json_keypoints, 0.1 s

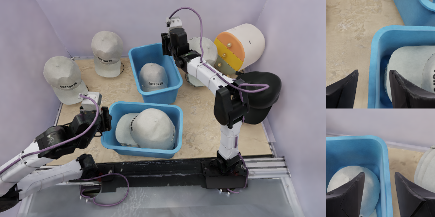R 545 -77 272, 94 18 -30, 19 -98 -1, 46. L 181 208 237, 88 -12 -47, -12 -99 2, 46. Camera -171 -28 893, 50 -1 -87, -4 -100 -1
{"right": {"points": [433.0, -99.3, 308.6, 539.1, -45.2, 272.6, 551.5, -109.7, 272.2]}, "left": {"points": [75.7, 222.4, 293.0, 176.8, 175.8, 237.6, 184.7, 241.1, 236.0]}}

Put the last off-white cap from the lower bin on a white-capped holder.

{"right": {"points": [432.9, -73.0, 293.7, 538.6, -23.7, 250.4, 548.3, -88.6, 249.8]}, "left": {"points": [75.8, 222.6, 293.3, 177.0, 175.9, 237.8, 184.8, 241.5, 236.3]}}
